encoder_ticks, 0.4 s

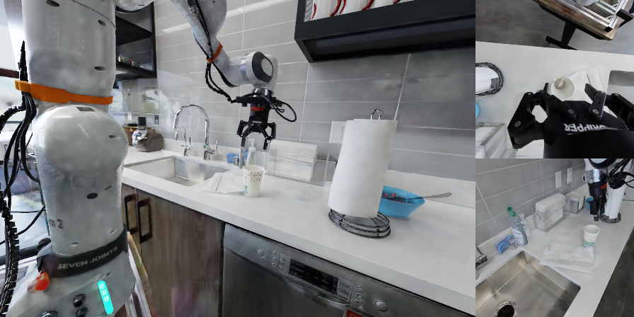R joints 8 4 2 -111 -3 101 -14, 500 70 197, -24 -11 -96, -41 91 0, 88. Camera 11 -430 313, 62 75 -22, 78 -63 5
2137,2089,2069,781,2010,3196,1889,88

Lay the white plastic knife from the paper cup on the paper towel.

2143,2096,2074,775,1992,3193,1908,48
